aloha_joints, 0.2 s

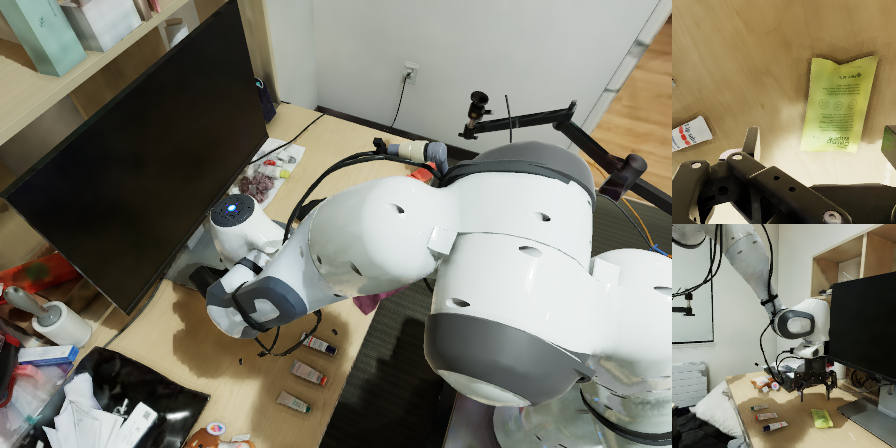R joints 25 29 -25 -121 21 147 98, 582 -16 74, 2 -1 -100, 93 -37 3, 88. Camera 279 276 921, 23 -52 -82, -91 -40 0
[0.428, 0.506, -0.438, -2.107, 0.363, 2.570, 1.706, 1.00]

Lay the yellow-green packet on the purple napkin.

[0.396, 0.565, -0.424, -2.026, 0.392, 2.520, 1.711, 1.00]
